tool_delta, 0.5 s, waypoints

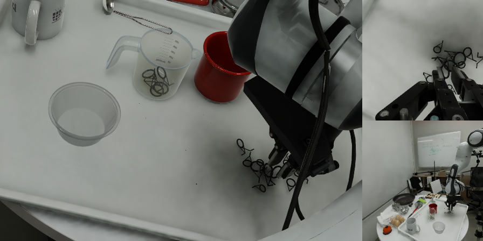R 333 667 487, 0 100 0, -51 0 86, 18. Camera 705, 21 76 61, 97 -26 0

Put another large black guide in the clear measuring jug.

R499501503500500500499
